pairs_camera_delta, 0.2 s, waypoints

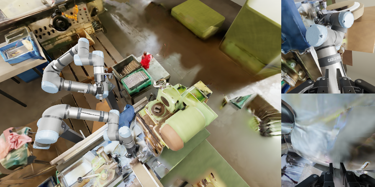R -48 497 1201, 20 79 58, 73 -51 45, 18. L -278 31 1075, 6 100 5, 8 5 -100, 18. Camera 1599, -1 -45 -89

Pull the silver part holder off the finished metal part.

R: position x=+2 y=+6 z=+1 rotation rx=+0.3 ry=+1.1 rz=+0.3 grip=+1 | L: position x=+0 y=+0 z=+0 rotation rx=+0.1 ry=+0.1 rz=+0.0
